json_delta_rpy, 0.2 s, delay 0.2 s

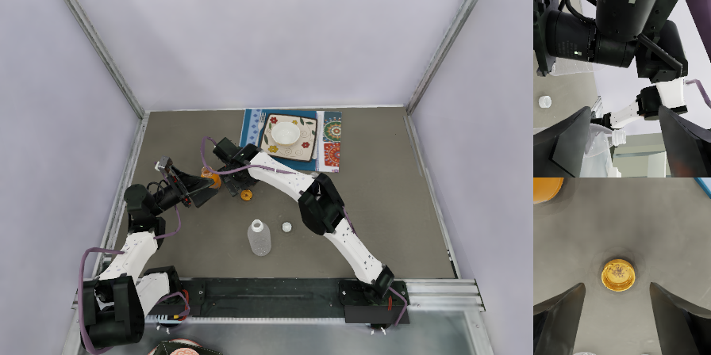R 344 98 54, 30 21 -93, 57 -82 0, 67. L 254 169 236, 58 -82 2, -12 -6 99, 71. Camera -141 -25 964, 50 4 -87, 1 -100 -4

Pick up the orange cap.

{"right": {"position": {"x": -2.4, "y": 0.1, "z": -2.9}, "rotation": {"roll": -0.4, "pitch": 0.4, "yaw": 0.5}}, "left": {"position": {"x": 0.3, "y": 0.1, "z": 0.0}}}
